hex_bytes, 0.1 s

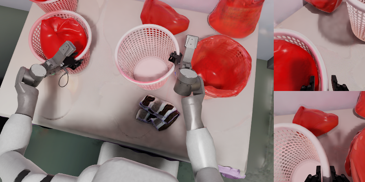R 182 1042 475, 1 67 74, 97 17 -17, 17. L -277 1098 484, 49 67 56, 64 17 -75, 34. Camera 1355, 0 96 28, 100 0 0

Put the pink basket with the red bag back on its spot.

800800800800800800FFF7FA7FF80E800800800FFF
